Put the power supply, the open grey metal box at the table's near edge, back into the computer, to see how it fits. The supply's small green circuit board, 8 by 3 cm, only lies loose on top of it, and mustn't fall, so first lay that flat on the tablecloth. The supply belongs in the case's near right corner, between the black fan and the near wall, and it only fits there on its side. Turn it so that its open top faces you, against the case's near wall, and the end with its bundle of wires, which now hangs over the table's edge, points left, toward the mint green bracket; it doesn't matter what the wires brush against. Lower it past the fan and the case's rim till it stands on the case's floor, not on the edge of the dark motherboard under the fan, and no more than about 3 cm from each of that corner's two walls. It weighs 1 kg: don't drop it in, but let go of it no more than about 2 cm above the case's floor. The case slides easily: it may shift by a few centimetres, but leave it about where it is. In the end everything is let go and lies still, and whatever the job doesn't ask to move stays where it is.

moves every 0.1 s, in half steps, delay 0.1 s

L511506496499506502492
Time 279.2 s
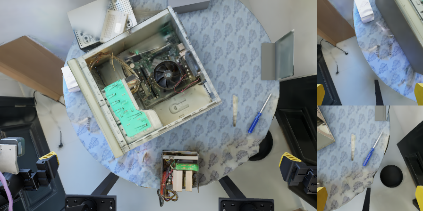C587 R586636224498587550600502502093 L410637222499588547600502498093

L524512490497514505492
L554524479496528507488
L579530470497540509491
L608534456497554511487
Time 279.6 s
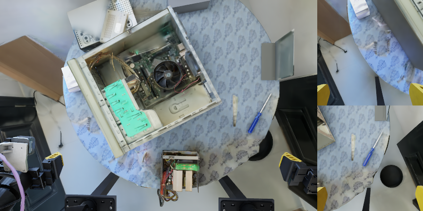C587 R586636224498587550600502502093 L414642220501590543600503491080

L621538452498562513492
L630546452496568514488
L628550452493568512491
L628552454493568512487
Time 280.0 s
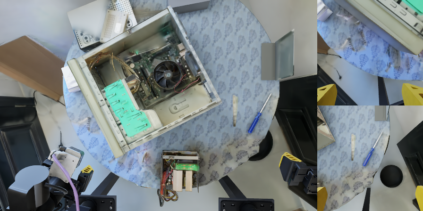C587 R586636224498587550600502502093 L436650213510593535589507456064

L630550454495568512492
L632554453493568512488
L633560455491570513492
L633564457490570514490
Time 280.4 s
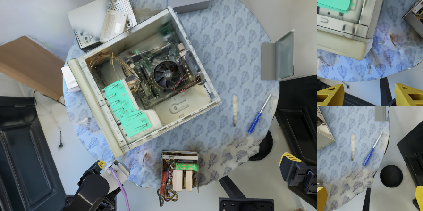C587 R586636224498587550600502502093 L458658204517595525565508424048

L633564457491572511493
L627568465490572509500
L624568474492570507500
L611570493490564503500
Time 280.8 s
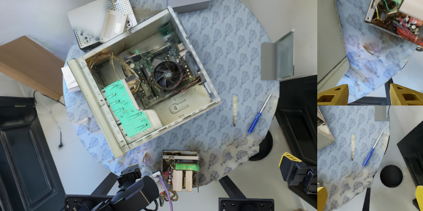C587 R586636224498587550600502502093 L478671198514598512532507406040

L607570507492558500500
L590564514493546498500
L581560513493538496500
L566544503494526495500
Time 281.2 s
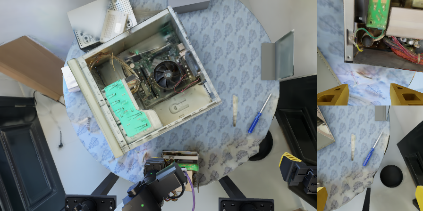C587 R586636224498587550600502502093 L492686200510599504508504400040

L555532496494518495500
L542516487494512495500
L533508486494510495500
L523500487494508495500
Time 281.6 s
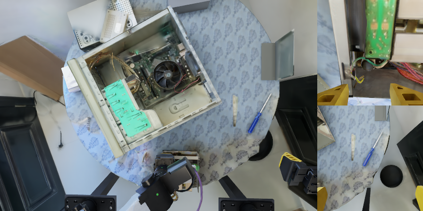C587 R586636224498587550600502502093 L498692201510599503501503400040

L519498486493506496500
L515496487493506498500
L514496485493506498500
L512496486493506498500
L512496486493506498500
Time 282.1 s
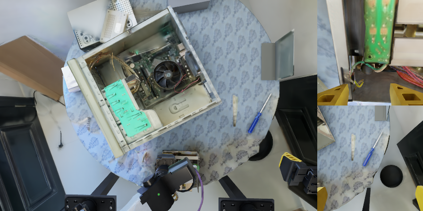C587 R586636224498587550600502502093 L499693201511599503501503400040

L511498488493506498500
L505500490496504499500
L500500492
L496500495
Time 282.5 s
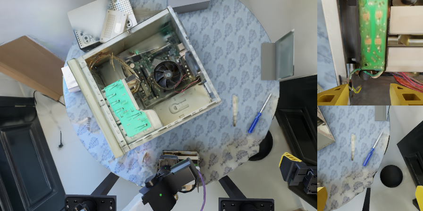C587 R586636224498587550600502502093 L501692200513599501499501400040

L495500497
L493500498
L494500500
L496500499
hold
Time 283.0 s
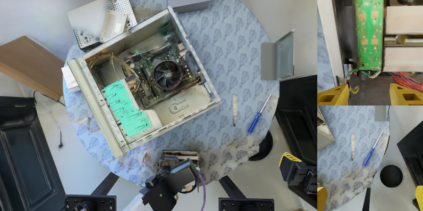C587 R586636224498587550600502502093 L501692199513599500498501400040

hold
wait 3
L505502503
L509506501
L516512499
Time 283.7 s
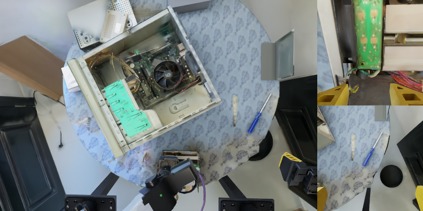C587 R586636224498587550600502502093 L501692199512599500498500400040

L522516497500496500500
L522516497
L521512500
L516506504501496498493
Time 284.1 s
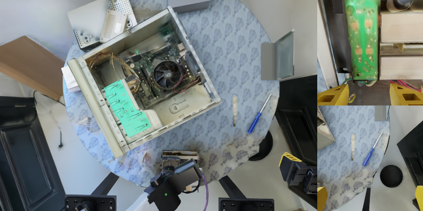C587 R586636224498587550600502502093 L503694198511599499497499400040

L514504506503496497493
L512504505503496497500
L510502505503496497500
L510502505503496497500
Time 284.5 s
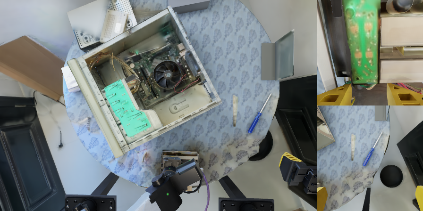C587 R586636224498587550600502502093 L503695198510599499497499400033

L510502505503494497500
L510502505503496497500
L507502504
L506502505
L506502505
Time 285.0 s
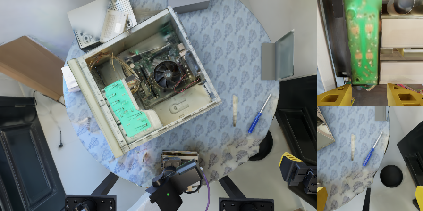C587 R586636224498587550600502502093 L504695198511599499499499400033

L506502505
L506502505
L505502503
L505502503
L503502503
L503502503
L505502503
L505502503
L505502503501500498484
L505502503501500498484
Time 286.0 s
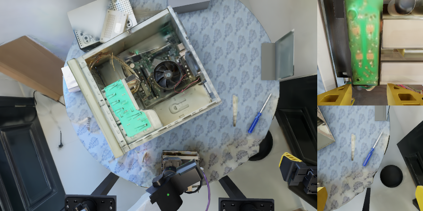C587 R586636224498587550600502502093 L504695199511599500499500400030

L502502499499500498491
L501502498498500499492
L497498497498500501493
L493492496496500501493
L481478493
R502500499500502500500 L472462490
R493508492496504499483 L454450481496496501490
R485518484494508500483 L441434470498492499490
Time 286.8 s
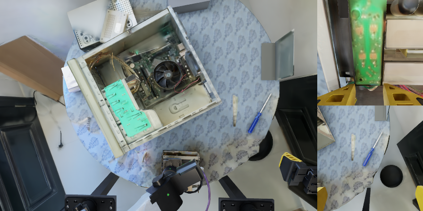C587 R586636224498587550600502502089 L504695199511599501499501400025

R460538464487510500475 L420432464498480499490
R441552445484514501484 L404442460496468501490
R419558428481516500476 L398464468494456506490
R410564419479520500483 L397480477492448509490
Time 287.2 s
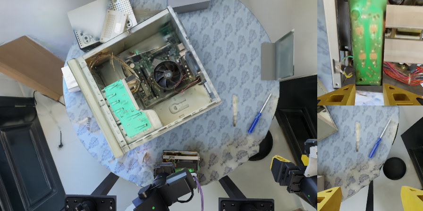C587 R577644219497591542600502502057 L498687196516599504507503400025

R405574414475520501475 L399488483494446508490
R406582412473522500483 L396486490496444507490
R407582414471522501486 L397492492500450506490
R407580416473522500494 L402500495501456504490
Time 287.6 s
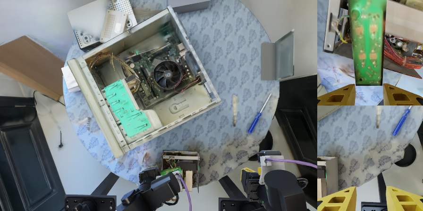C587 R558657206496596528600503503027 L487686193515599504530500405025

R411574429475520499500 L396528490503470503490
R412574443475518499500 L396548490504480501490
R414574464477516499500 L410566492506488500490
R411572471477514501500 L430574496508494498490
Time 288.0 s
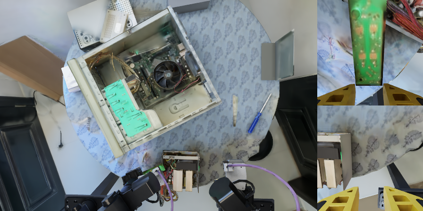C587 R542669195498599514600502502023 L473693190512599505544499410025

R424566477480510502500 L456574501508498498490
R433562481484508501500 L472570504506500498490
R459554481487506500500 L483552507506500498490
R474546483489504497500 L483544505502500501490
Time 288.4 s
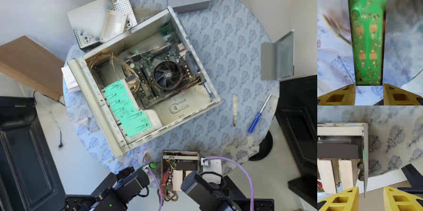C587 R529680192498600505600502500023 L466706188513599506547500411025

R493534485491504497500 L479532498500502506490
R502524487493502496500 L474524496498502507490
R506516486494502495500 L474514496498502507490
R506510486494502495500 L473508494498502507490
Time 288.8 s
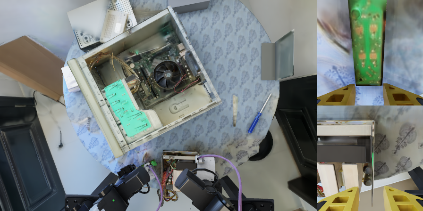C587 R527685192498600503600502500023 L467711189513599507547500412025

R506508486494502495500 L472506492499502509490
R508508485494502495500 L470506492499502509490
R508508485494500494500 L470506492497500509490
R509506487494500495500 L470506490497500509490
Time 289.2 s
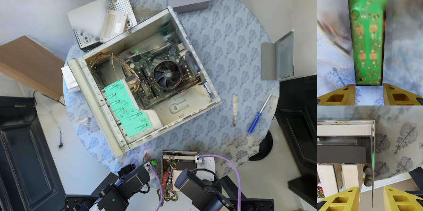C587 R527685192498600503600502499023 L467711189514599507546500411025

R507504489494500495500 L474504491499500509490
R508502491494502495500 L479502494498502507490
R508502493 L484498495
R506500494 L488496495
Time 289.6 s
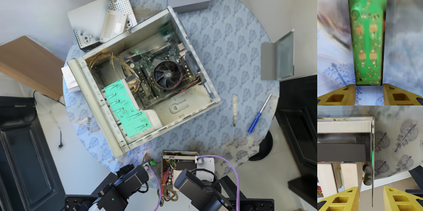C587 R527686191499600502600501499023 L465712189512599507546500411025

R505498496 L490496495
R504498499 L495498497
L500498500
hold
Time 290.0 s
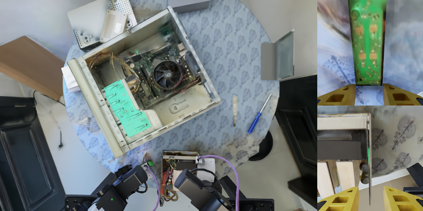C587 R528686190500600500600500498023 L463712188510599506546501411025

L504498501
L504498501
R499498502 L502498501
R499498502
R499498502
R499498502
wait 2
R495504504503500503500 L502500499500498500514
R491510505 L500500500500498500514
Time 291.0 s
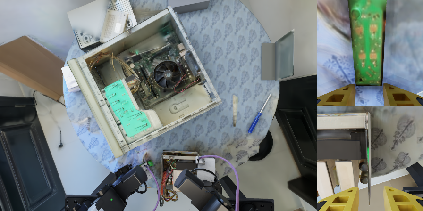C587 R528686190501600500600499498023 L463712188510599506546501411027

R487520506 L497494497498498501510
R485532505504500505500 L496488493
R487544504 L491466490498492499512
R490550501 L491446490496486495511
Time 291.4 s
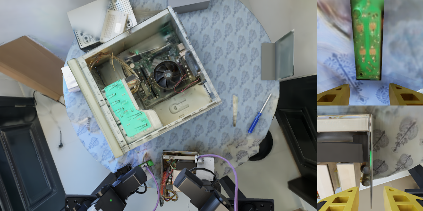C587 R527688190500600500600500498023 L463711188510599506546501411040

R490548501503500503489 L492412494497470484517
R490546501503500503489 L498384499501458475512
R492538502503500503495 L507372502503448463510
R494530502 L513372500504444457500
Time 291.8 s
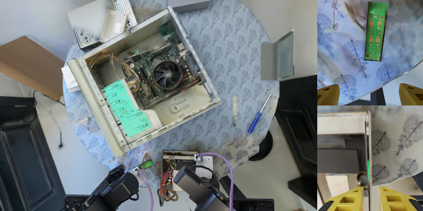C587 R527694190501600500600499498012 L461697188518598512557500418061

R494520502 L520394498502446460505
R496516499 L531412499502448460500
R496512499502500501488 L546432499501454464506
R496510499501500502488 L554442500504456465500
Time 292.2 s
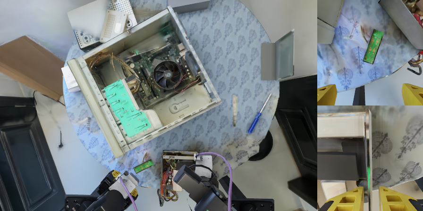C587 R527696190500600500600500498007 L463682188533592523574490434067

R498510501 L561442507508458466506
R498510499 L565436514512456463500
R499506498 L569430519515454460505
R499500496500498500498 L569426521516454457500
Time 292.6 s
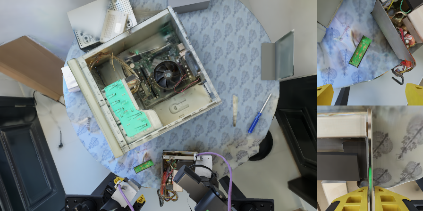C587 R527696190500600500600500498003 L469678184538588529582482446074

R501492496499498502498 L569424519516454455506
R501484496500498506498 L569422519518454455500
R501472496499496517498 L570422518515454454506
R501460498500496527498 L572424518515454454500
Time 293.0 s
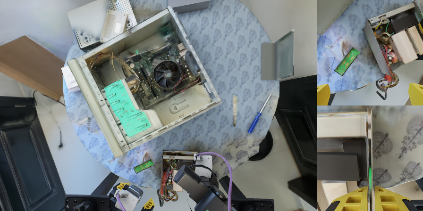C587 R527696190500600500600500498003 L476672183544580540587474458081

R504452499500494542498 L570428516514454456506
R499442504502494554498 L569428514514456456500
R490436507503492566498 L569424512513456454505
R476430511508490575498 L568424510513456454500
